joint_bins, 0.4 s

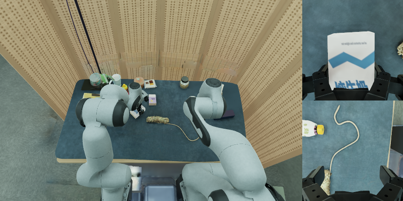R joints 0 -41 1 -153 0 112 45, 328 -248 313, -1 0 -100, -100 -1 1, 85. L joints -1 23 -10 -130 9 153 -16, 522 133 48, 1 0 -100, -75 -67 -1, 58. Camera -150 32 1229, 55 0 -84, 0 -100 0

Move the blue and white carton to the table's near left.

128 128 128 128 128 128 128 255 129 120 126 127 124 120 131 54
